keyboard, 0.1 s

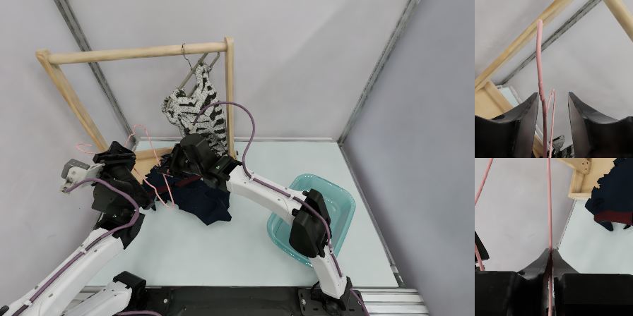R -243 533 433, -82 34 47, 51 80 31, 4. L -357 432 420, -69 -23 68, 57 -76 32, 35. Camera 825, 0 74 67, 100 0 0

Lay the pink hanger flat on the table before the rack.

R> x4 L> r2 s5
